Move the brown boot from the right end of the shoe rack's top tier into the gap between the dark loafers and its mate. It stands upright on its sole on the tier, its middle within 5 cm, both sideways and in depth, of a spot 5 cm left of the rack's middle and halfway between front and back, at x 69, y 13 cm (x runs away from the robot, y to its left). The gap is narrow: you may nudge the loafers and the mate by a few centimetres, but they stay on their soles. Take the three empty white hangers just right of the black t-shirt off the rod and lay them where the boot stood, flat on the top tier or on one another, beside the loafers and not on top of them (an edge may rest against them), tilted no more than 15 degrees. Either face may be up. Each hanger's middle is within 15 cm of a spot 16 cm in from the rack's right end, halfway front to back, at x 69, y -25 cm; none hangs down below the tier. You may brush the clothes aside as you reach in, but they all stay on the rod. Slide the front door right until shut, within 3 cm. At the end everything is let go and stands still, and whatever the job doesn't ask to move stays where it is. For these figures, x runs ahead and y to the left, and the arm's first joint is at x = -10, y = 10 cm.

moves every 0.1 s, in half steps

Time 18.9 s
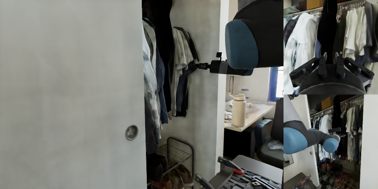C506 R578477472419485556557494582034

R515362535506522519500
R516368531503526511500
R513372529501526510500
R503370539500526506500
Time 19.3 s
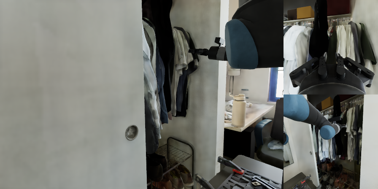C506 R581455478430478568570500572034

R494366548499528504500
R469364578505524503500
R451366600509520503500
R428386609514510506500
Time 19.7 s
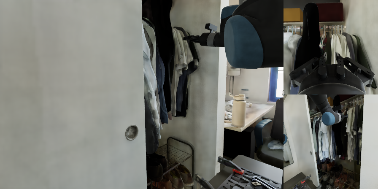C506 R576432493441474577579501561034

R424406600515504508500
R423442565513500509500
R429460540509500508500
R434482503503500503506
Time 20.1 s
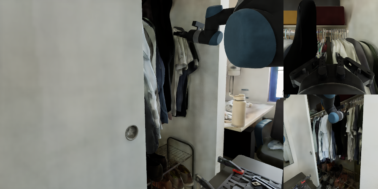C506 R563421504443466575580501560034

R440488489502500501506
R445496471502500499517
R447494464502500499512
R455494461500500500514
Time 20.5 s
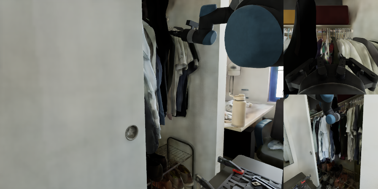C506 R553421500443466575580500561051

R462494463
R479494477
R490494486
R498494494
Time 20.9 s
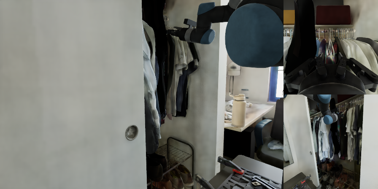C506 R549421497443466575580501560054

R499494496
R499494496
R499494496
R499494496
R499496498
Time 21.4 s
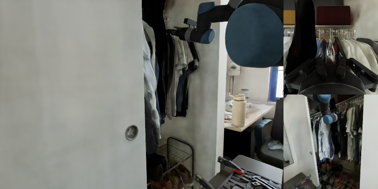C506 R549420496443466575580501560054

hold
hold
hold
R489502512
R478506523
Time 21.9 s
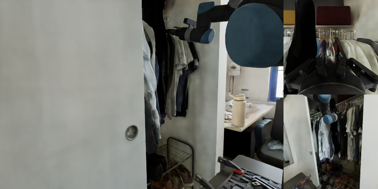C506 R548420497443466575580501560054

R467506537
R468506541
R472504540
R477506534
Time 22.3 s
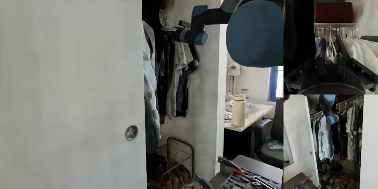C506 R543421503443466575580500560054

R485504521
R495504510
R501504504500500500460
R501504504500500500460
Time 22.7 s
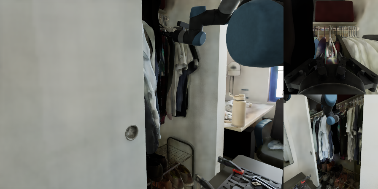C506 R542421505443466575580500560046

R501504504500500500460
R501504504500500500461
R501504502500500500475
R501502502500500500484
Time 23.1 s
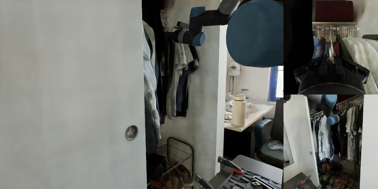C506 R542421505443465575580500560016

R501502502500500500484
R501502502500500500485
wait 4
R500496500
R500490500
R500484500
R499480498
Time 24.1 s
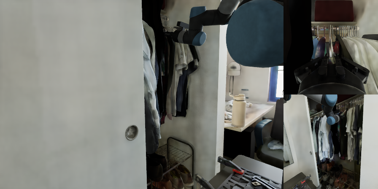C506 R542420506443466575580501560015

R499482498
R499486498
R499488498
R499490498
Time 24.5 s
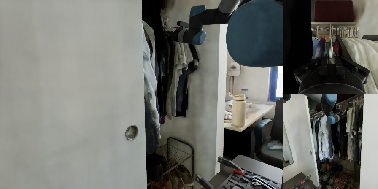C506 R542420506443466575580501560015

R499490498
R499492498
R499494498
R499496498
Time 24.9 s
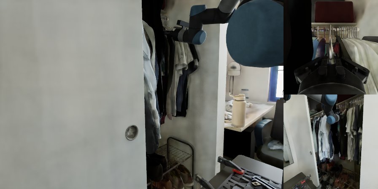C506 R542419506443466575580500560015

hold
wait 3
R500490500
R502480499
R502476499
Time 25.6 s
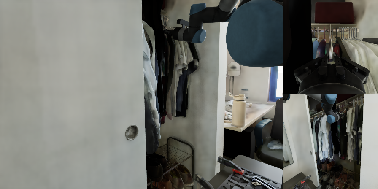C506 R542416505443466575580500560015

R501480498
R518488478
R535494456
R566486420499498498490
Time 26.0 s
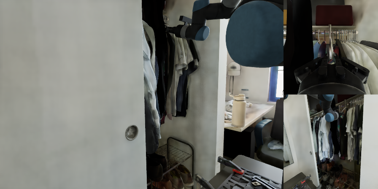C506 R546414500443466575580500561015

R587476399497498497490
R605438397493494492490
R608410409490492486490
R608386413486490481490
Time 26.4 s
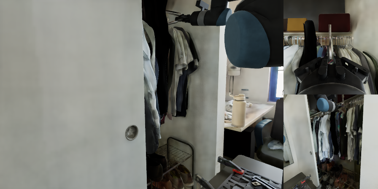C506 R563402483438473574577498564015

R601384407482492480490
R590384396478494484490
R580388384476496484490
R564400374476502490490
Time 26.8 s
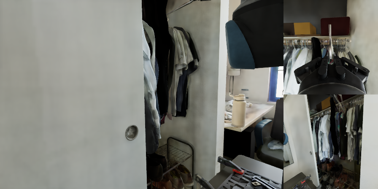C506 R579382463434489574575499567015

R557408370477506492490
R541424379479512498490
R532432392479516500490
R523446410478520504490
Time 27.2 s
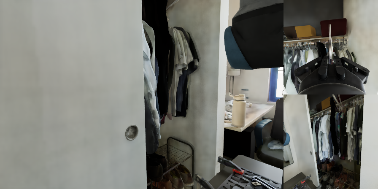C506 R586368442440501580579508560015

R521452418479522506490
R519470432476524505490
R517482438475526501490
R512530442465524496490
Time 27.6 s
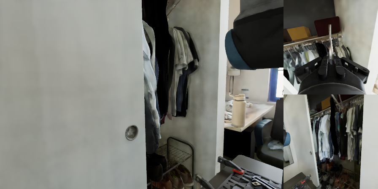C506 R589363429452513587587518545015

R506566438460522491490
R488624447467514487490
R475654457480510483490
R469678480493506485490
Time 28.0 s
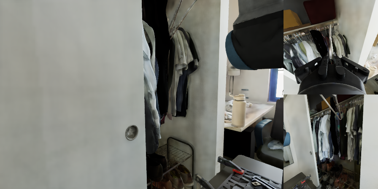C506 R587385420462532587593517534015

R472678492499508490490
R480680508499510498490
R482682516499512502490
R488680529491514511490
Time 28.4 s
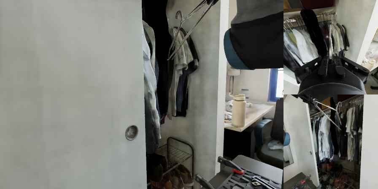C506 R583417421469534589595515528015

R488680537489518518490
R488678543481524527490
R486680544476528530490
R482680543470530532490
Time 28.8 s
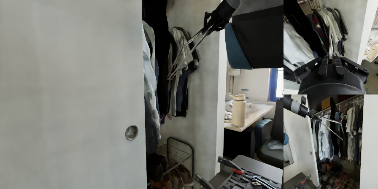C506 R581448429477540589594532511015

R477684540469534530490
R471682536471538530490
R469684530471540528490
R466684525474542525490
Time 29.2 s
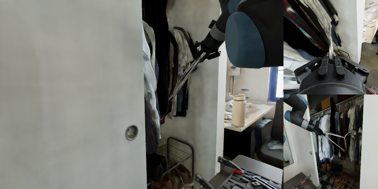C506 R576480436489552585586547482015

R464686519477546521490
R461684516485548519490
R460684512491550517490
R461682516503550518490
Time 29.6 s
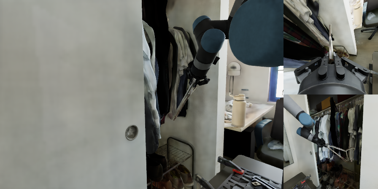C506 R569512439508559581570554454015

R460680518512552517490
R461680522523550522490
R460678527530548524490
R462678528538542528490
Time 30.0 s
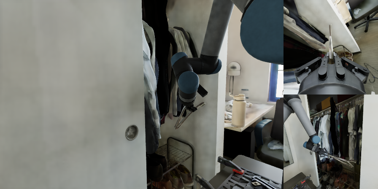C506 R562544444526548584546570445015

R463678530540538530490
R466678531541530532490
R468680533541524532490
R469678534538516530490
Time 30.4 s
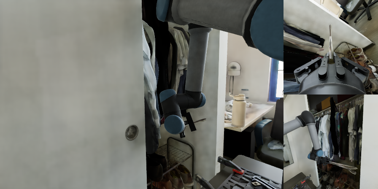C506 R556575451534532589521589460015

R471678536538510528490
R472678540534504523490
R473680542531498520490
R474676537530494516490
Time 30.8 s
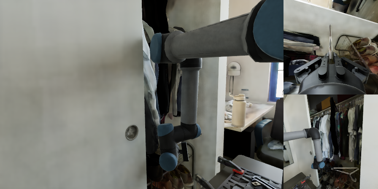C506 R550606459532516593506598481015

R477674534529490514490
R484654524528490510490
R490636516523490508490
R497596503518492503490
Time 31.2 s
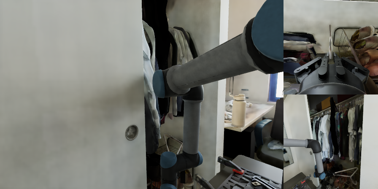C506 R547632464526502597500600498015

R501572498513494502490
R504536493506498500490
R502520493
R502506493
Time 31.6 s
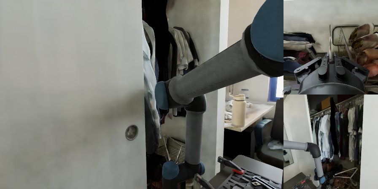C506 R546638464524498597500600502015

R503506495
R503506495
R503506495
R503504495
R503504495
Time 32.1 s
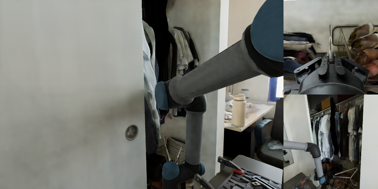C506 R547638464524498597500600502015

R501502498
hold
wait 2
R498524501498500501490
R499548502496498499490
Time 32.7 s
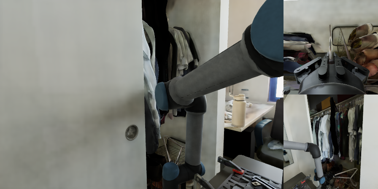C506 R547640464524499597500600501015

R497570505
R497572503496498499490
R499560502
R498544501
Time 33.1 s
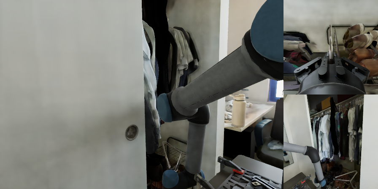C506 R546652464523501597500600499015

R498532501
R498530501
R500518500498500501531
R500508500498500501531
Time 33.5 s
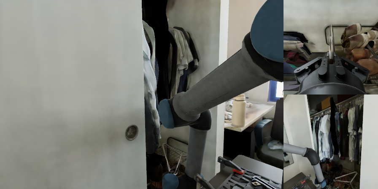C506 R546657464523501597500600499019

R500500500498500501531
R499498502500500500523
R498498501500500500512
hold
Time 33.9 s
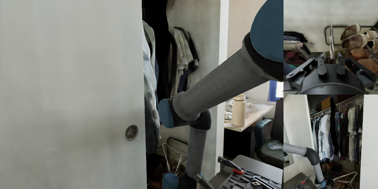C506 R546657464523502597500600498046

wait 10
R489498476
R476498455
R470488442
R472478450498500501500
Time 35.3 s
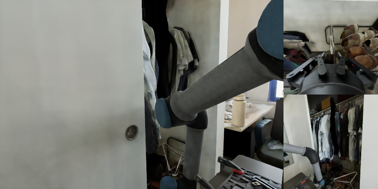C506 R542655457523502597500600498046

R488434472490500503500
R501400496485500505500
R514354506481498506500
R518338505479498506500
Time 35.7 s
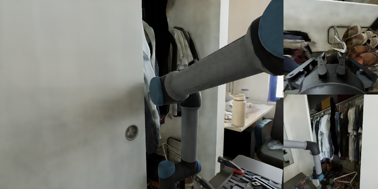C506 R543637455523512597498599488046

R526324488481496506483
R530328474485494505483
R532332453490490503466
R529338443492488502480
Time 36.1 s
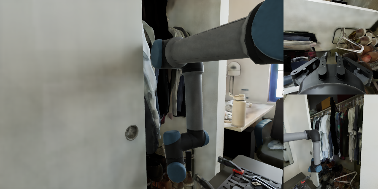C506 R548606449518522596496598479022

R522344427492484500477
R515352416492478500491
R501360398494472500491
R494366389496466501500
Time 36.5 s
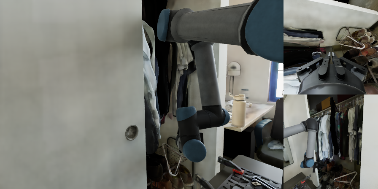C506 R549579432504526596499596474005

R475382382498464501494
R463394384498462501500
R434416384502462501500
R415428384505460503500
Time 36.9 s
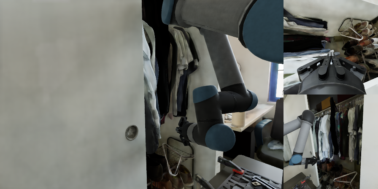C506 R541561411481527594505596474002

R387452388510458505500
R372464388512458505500
R360476390514458506499
R360478388514458504499
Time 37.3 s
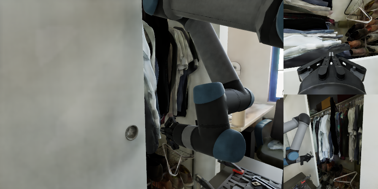C506 R518554391456519588507598483002

R375482404512462505499
R391484416509468503499
R424490443507478504499
R444492458507484502499
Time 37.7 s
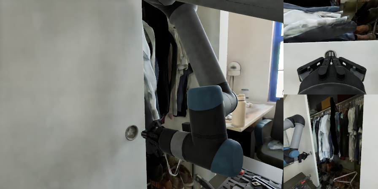C506 R501551376440513579507599490002

R474498483504492501499
R488500493
hold
hold
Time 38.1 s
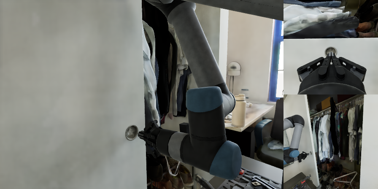C506 R498551375438511577507599491002

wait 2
R492504515
R483504528
R476506539
R474502537
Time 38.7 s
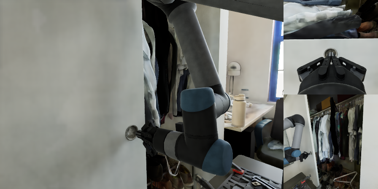C506 R495552379438512577508599491002

R476502532
R479498527
R491498517
R499498511
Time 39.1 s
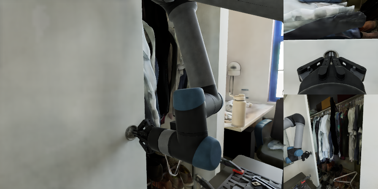C506 R492552383438512577507599491002

R506498507
R506500505
R507500504
R507500504
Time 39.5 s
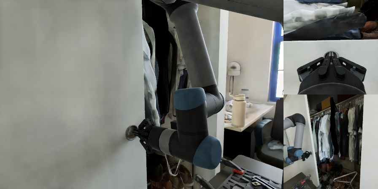C506 R493552384438511577507599491002

R511500507
R513500509
R521500515
R527500519
